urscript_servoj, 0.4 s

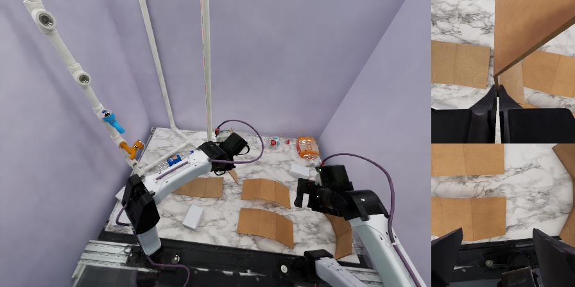R joints 10 52 62 -69 9 17, 185 -285 211, 52 -5 -85, -15 -99 -3, 89. L joints -45 98 94 -52 -26 -47, 333 39 225, 67 -5 -74, 9 -98 15, 3. Camera -130 58 851, 68 4 -73, 7 -100 2
servoj([0.1802, 0.9046, 1.0739, -1.1975, 0.1555, 0.2934]) # right
rq_move(0) # right
servoj([-0.7926, 1.7156, 1.6485, -0.9012, -0.4534, -0.8139]) # left
rq_move(247) # left

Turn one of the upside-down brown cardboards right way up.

servoj([-0.7399, 1.7803, 1.5048, -0.5383, -0.2646, -1.1199]) # left
rq_move(255) # left
